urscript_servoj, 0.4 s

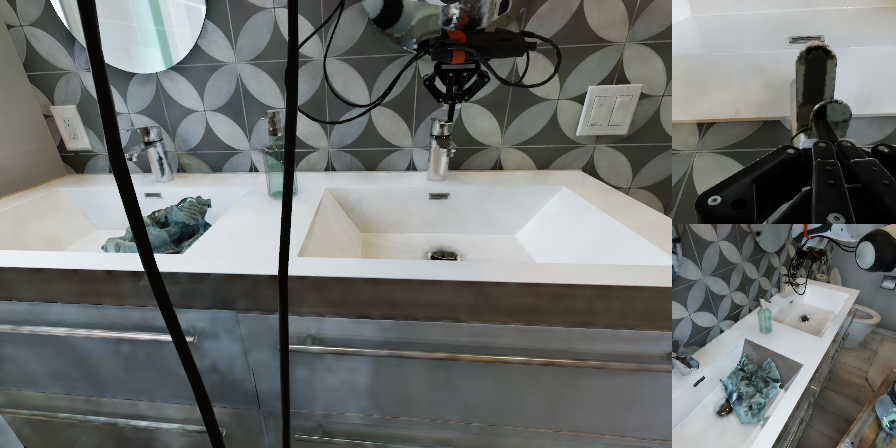R joints -7 34 -15 -73 23 125 -41, 777 -212 171, 35 7 -93, -22 98 -1, 0. Camera 14 -273 272, 82 37 -44, 39 -92 -4
servoj([-0.1288, 0.6017, -0.2587, -1.2819, 0.4047, 2.1786, -0.7131])
rq_move(255)

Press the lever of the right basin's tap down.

servoj([-0.1466, 0.5708, -0.2566, -1.2504, 0.4070, 2.0969, -0.7336])
rq_move(139)
